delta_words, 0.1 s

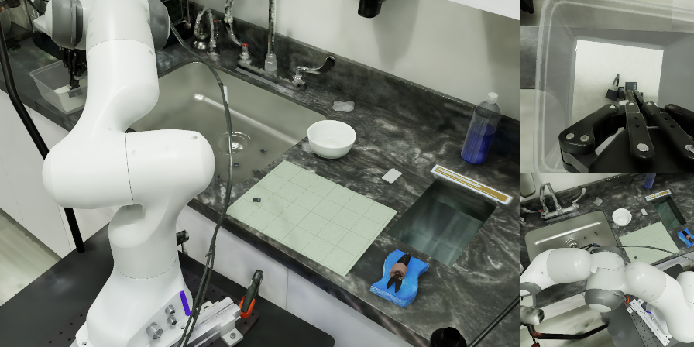R -514 791 1373, -27 95 -13, -75 -12 65, 5. Camera 830, 1 63 78, 100 -1 0

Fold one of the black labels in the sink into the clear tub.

R right 1 up 3 away 3 tipaway 1 ccw 1 close 5
